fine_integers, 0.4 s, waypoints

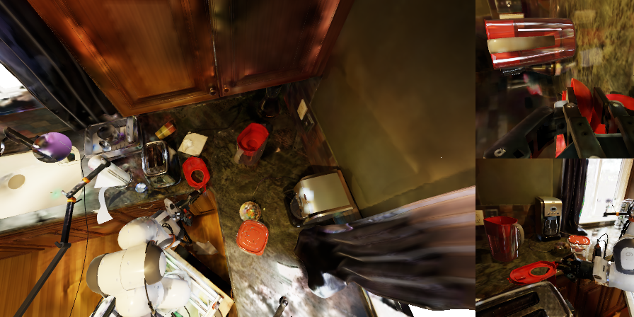R 459 173 100, 97 -16 -19, -17 9 -98, 21. Camera 291 -193 1324, 34 23 -91, 57 -82 0
45949,17294,9987,-11989,15031,-11839,2113

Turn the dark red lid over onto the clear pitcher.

46344,17279,17100,-12835,19631,-9553,4
